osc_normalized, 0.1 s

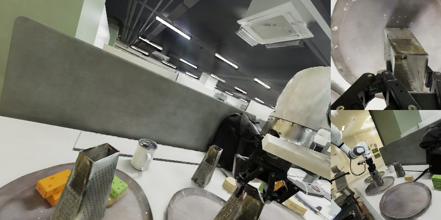R 466 115 159, 0 1 -100, 73 68 0, 46. Camera 312 513 346, 88 -45 -16, -37 -86 36

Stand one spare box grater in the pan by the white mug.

[0.000, 0.000, 0.000, 0.000, 0.000, 0.000, 0.88]
